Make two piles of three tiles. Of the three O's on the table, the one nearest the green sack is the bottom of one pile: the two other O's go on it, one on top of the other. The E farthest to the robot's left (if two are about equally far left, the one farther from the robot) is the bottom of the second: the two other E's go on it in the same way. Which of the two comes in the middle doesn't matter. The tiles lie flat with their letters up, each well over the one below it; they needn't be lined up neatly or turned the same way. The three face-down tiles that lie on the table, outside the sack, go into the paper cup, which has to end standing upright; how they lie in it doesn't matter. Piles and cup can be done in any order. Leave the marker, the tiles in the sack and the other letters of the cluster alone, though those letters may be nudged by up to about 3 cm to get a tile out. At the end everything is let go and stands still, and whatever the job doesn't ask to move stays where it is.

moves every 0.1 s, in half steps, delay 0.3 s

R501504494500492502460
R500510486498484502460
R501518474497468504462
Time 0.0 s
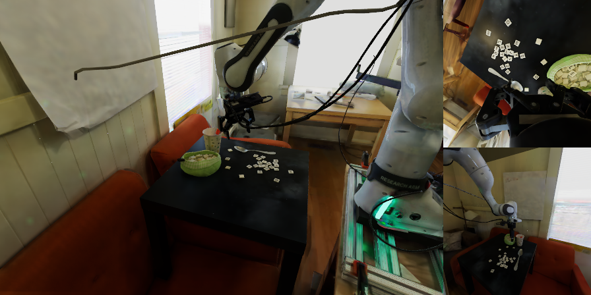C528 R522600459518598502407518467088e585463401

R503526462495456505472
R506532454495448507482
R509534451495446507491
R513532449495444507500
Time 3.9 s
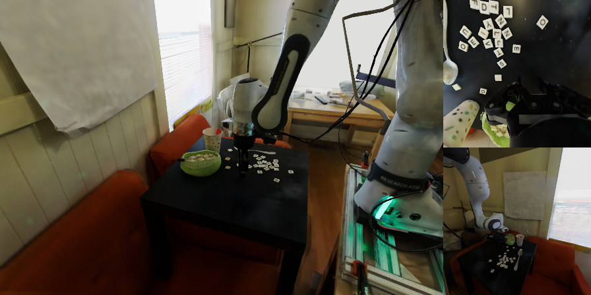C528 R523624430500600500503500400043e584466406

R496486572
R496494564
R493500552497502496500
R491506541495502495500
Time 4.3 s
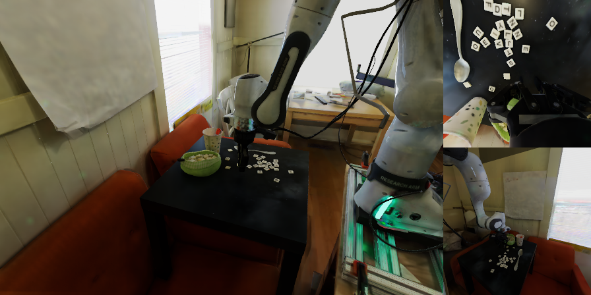C528 R523621439498600502504502400036e586465408

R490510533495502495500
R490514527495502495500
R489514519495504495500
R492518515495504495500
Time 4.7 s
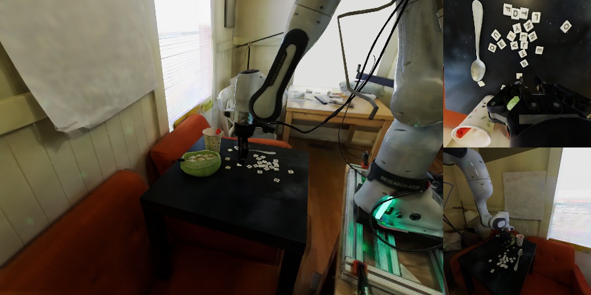C528 R523620447498600503504503400036e587466410

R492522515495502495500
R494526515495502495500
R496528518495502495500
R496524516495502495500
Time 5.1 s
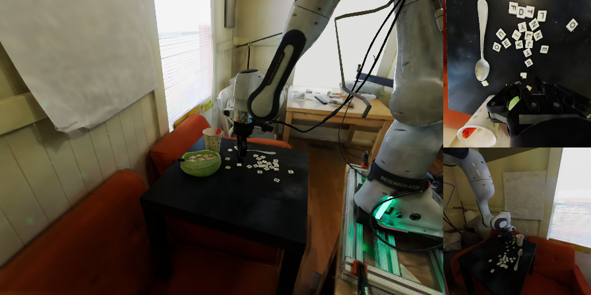C528 R523620449498600503503503400036e587467411

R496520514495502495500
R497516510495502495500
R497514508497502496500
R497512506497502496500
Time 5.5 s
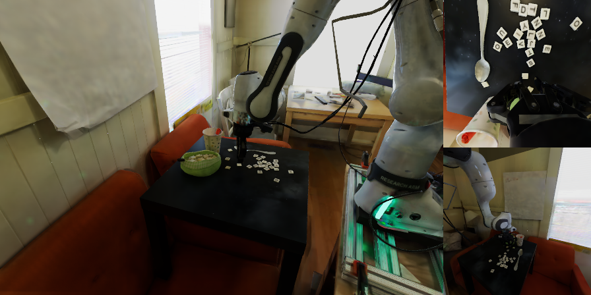C528 R523622450498600502503502400036e587468413

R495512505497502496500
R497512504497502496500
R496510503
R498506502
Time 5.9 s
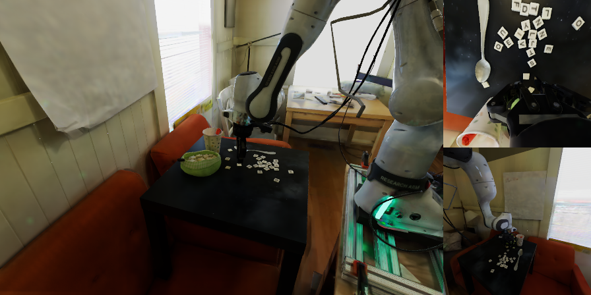C528 R523623451498600501503501400036e586469414

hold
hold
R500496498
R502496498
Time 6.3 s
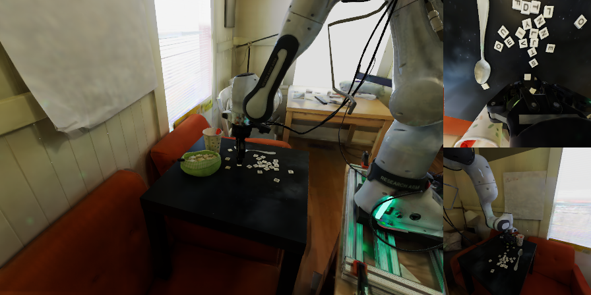C528 R522624451500600500502500400036e585470415

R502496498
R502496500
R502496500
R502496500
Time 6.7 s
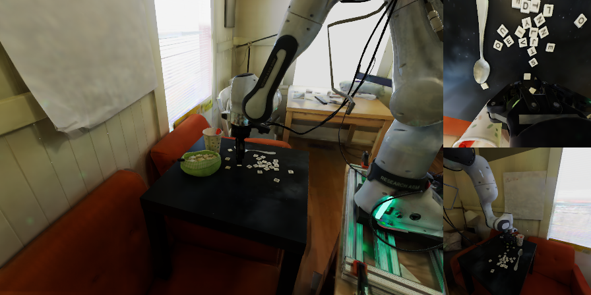C528 R522624451500600500502500400036e585470415

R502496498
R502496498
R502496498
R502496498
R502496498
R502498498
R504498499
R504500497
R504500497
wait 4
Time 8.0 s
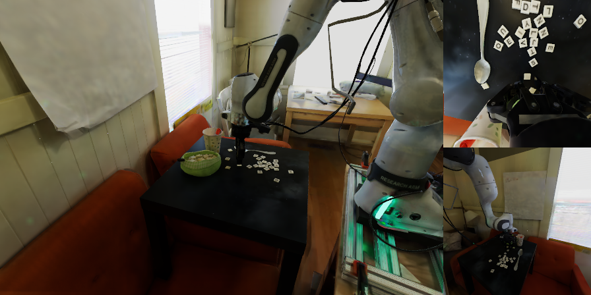C528 R522624451500600500502500400036e585470414

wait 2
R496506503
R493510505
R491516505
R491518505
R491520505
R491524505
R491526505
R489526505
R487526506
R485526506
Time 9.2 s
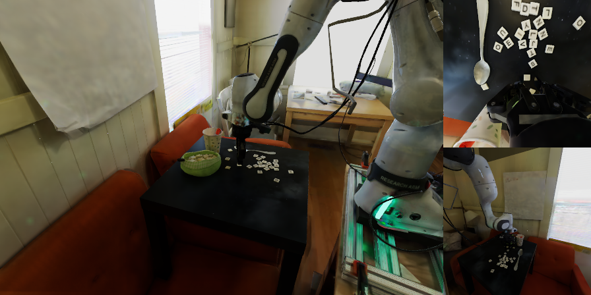C528 R523624451501600500502500400036e585470414

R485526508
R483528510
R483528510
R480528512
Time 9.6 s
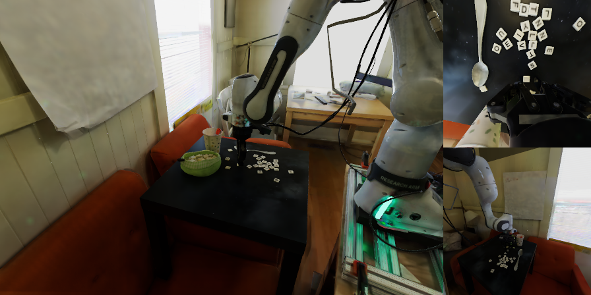C528 R524626450501600499502499400036e584470415

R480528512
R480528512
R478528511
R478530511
